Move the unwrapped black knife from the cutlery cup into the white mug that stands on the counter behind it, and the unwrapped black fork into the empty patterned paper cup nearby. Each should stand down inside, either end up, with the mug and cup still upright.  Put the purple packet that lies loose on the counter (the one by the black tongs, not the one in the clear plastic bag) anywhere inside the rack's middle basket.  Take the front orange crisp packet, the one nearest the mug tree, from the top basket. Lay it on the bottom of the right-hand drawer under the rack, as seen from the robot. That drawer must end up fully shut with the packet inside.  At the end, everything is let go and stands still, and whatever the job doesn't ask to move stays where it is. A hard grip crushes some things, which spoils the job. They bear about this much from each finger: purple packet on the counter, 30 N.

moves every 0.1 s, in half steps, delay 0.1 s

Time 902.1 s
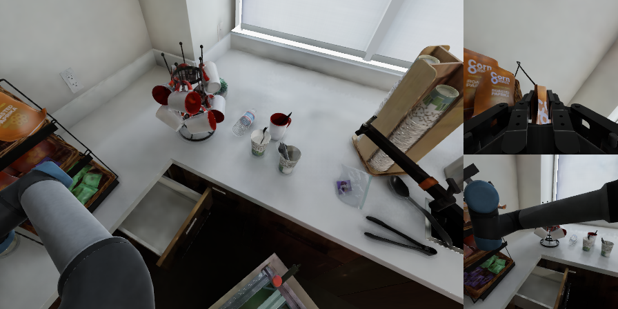C554 R349582337460498592578446533016

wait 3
R502508504500500498490
R516528517497498492490
R536560537495498484490
R564600558492496475490
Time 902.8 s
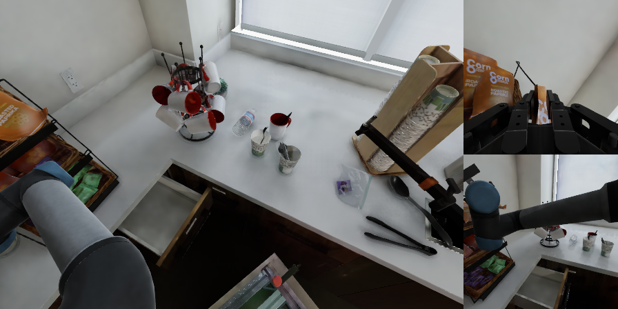C554 R350583339460499591577445533016

R597642575489494467490
R630680582484492459490
R664714581480492454490
R638674559485492463490
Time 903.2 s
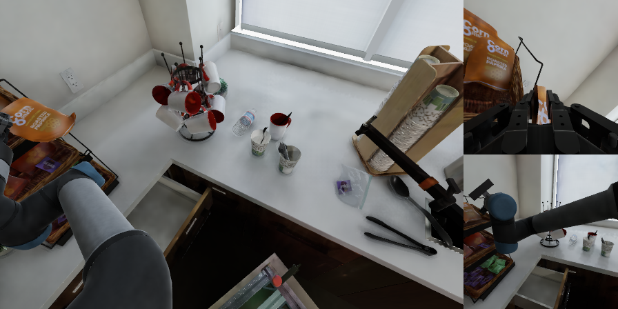C554 R362601348458510590568437538016

R661692545480492462490
R683708527476490462490
R650668514479492470490
R676688496475490468490
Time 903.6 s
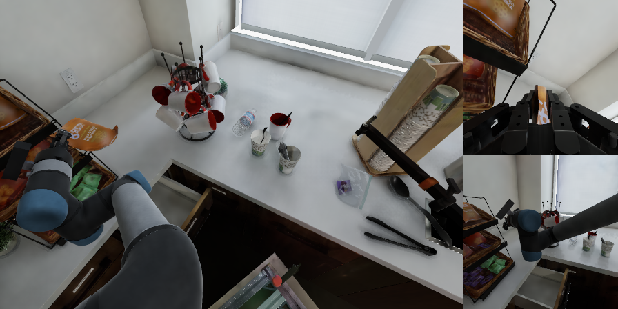C554 R382624354458524587555431546016

R694700468469488471490
R658660467476490476490
R675672442470488477490
R681672415468488479490
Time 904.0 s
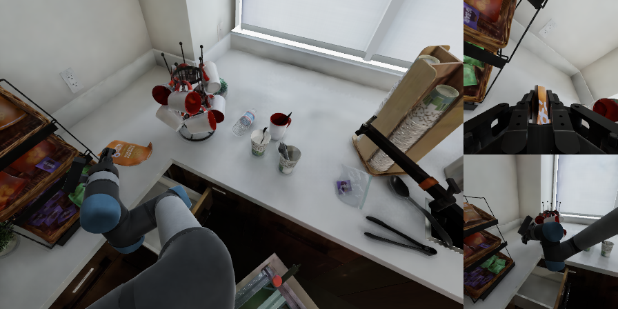C554 R403645351458538582545431556016

R644636426474490484490
R648638404473490486490
R640630387471490491490
R637626373471490493490
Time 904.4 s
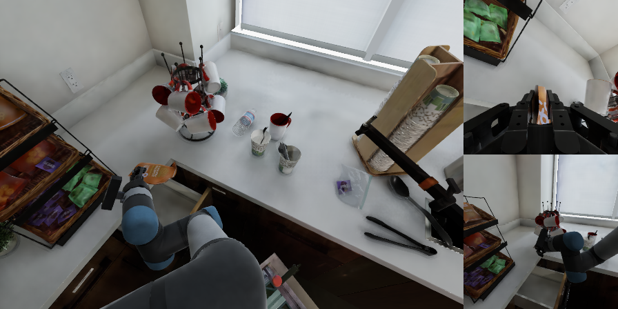C554 R421663341457551575538435566015

R624614368471490495490
R601592380476492496490
R572566405482494498490
R544542436488496499490
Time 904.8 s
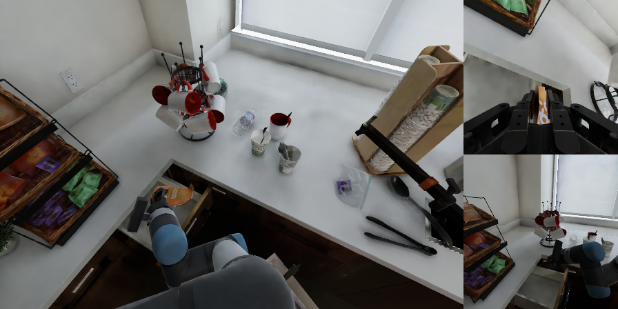C554 R436676327456560567534442574015

R525524462494498499490
R512512479
R507506489
R504504496
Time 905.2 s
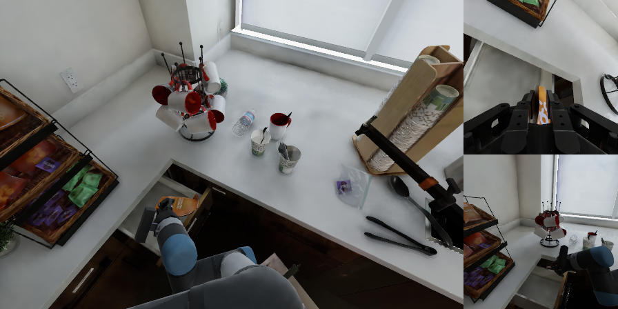C554 R439679322455561565534444576015

hold
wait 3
R496506504
R485520515
R471542533
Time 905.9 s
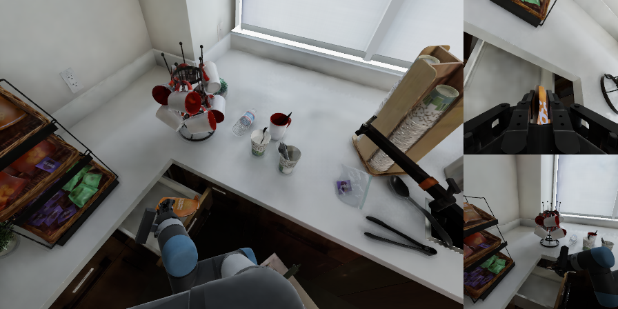C554 R439679322455562565533444576015

R450570551502500502490
R433602562
R420634566504500504490
R409662559
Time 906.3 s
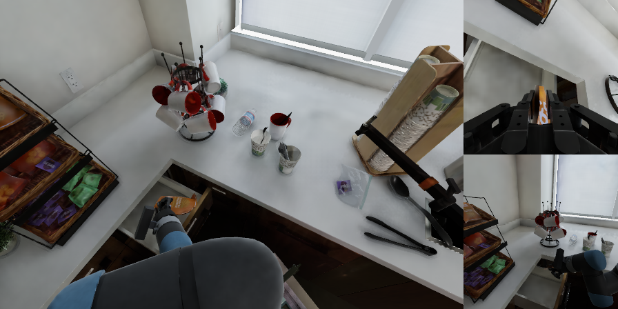C554 R433688328455561565533443575015

R408682547504500504490
R410692528504500504490
R421688513505500506490
R434668500
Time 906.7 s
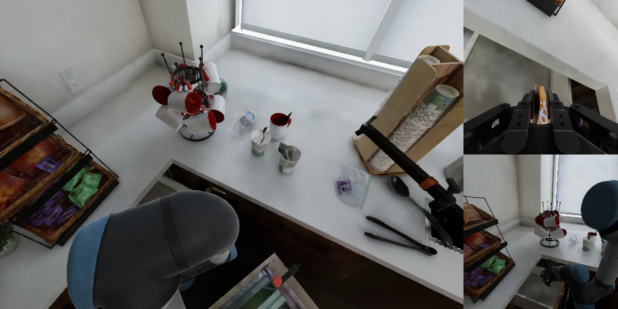C554 R422709334454559567534442574015

R451632492
R467590493
R481554494
R490530497
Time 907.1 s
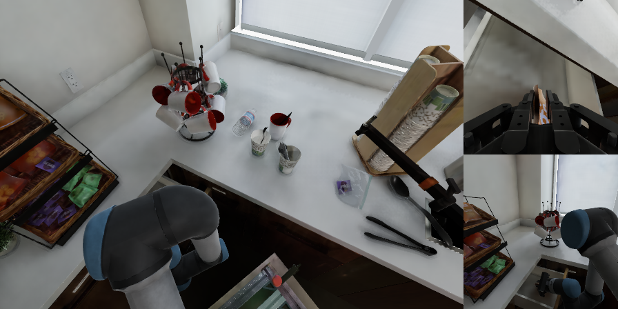C554 R417723333453557567535442574014

R494516497
R496510498
R498508498
R498506498
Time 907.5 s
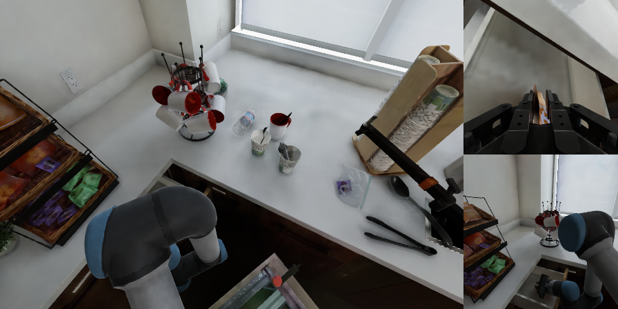C554 R416725333453557567535442574014

R500506498
R500504500
hold
hold
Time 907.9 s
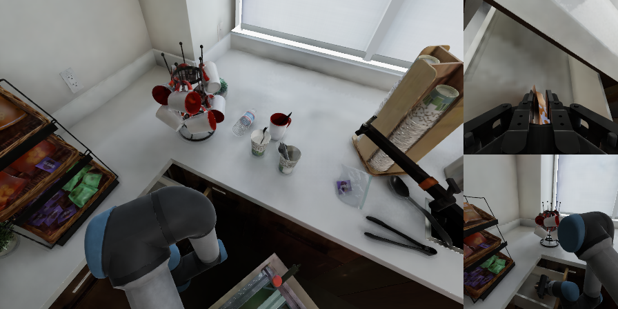C554 R416725333453557567535442574014

hold
hold
R502500500500500500526
R502500500500500500526
R502500500500500500526
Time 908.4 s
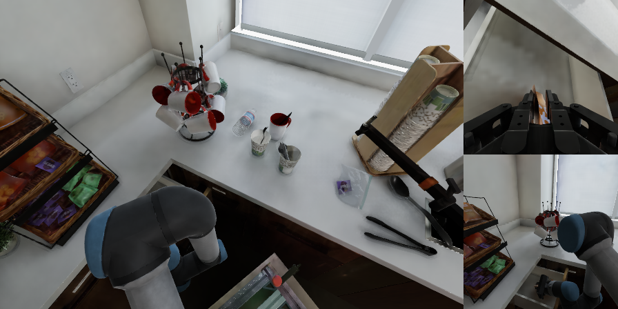C554 R416725333453557567535442574014

R502500500500500500526
R500500500500500500522
R500498500500500500507
hold
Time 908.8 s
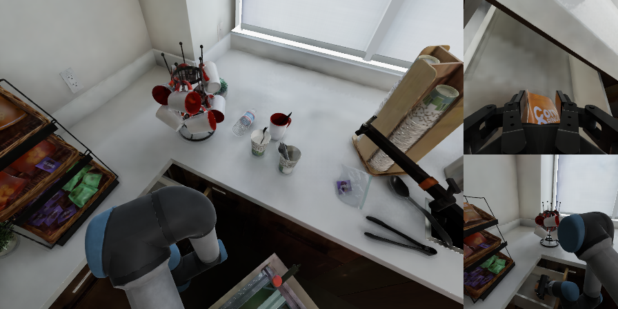C554 R416726333453558567535442574040

hold
hold
hold
hold
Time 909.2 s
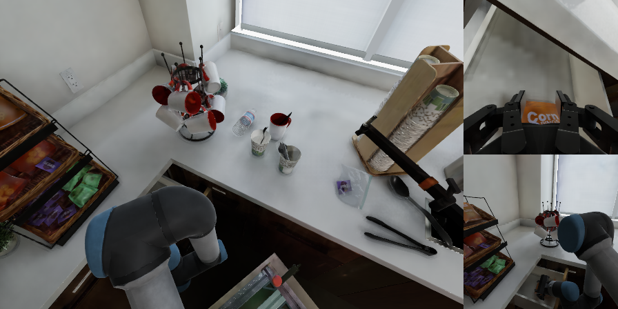C554 R416726333453558567535443574040

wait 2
R505490493
R511482485
R514476479
R518470474
R520468472
R521466470
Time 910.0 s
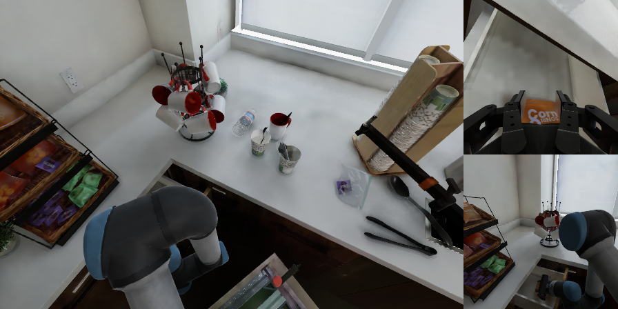C554 R418723330453558567535443574040

R518472476
R512478483
R507486489
R504492496
